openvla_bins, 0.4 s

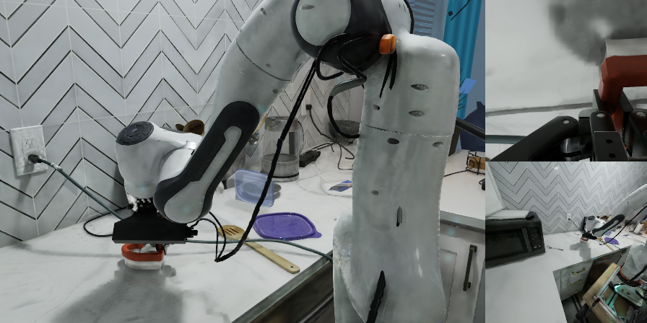R -189 204 938, 1 75 66, -100 0 1, 8. Camera 483, 0 -96 -26

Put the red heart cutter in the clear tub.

138 124 101 128 128 128 0
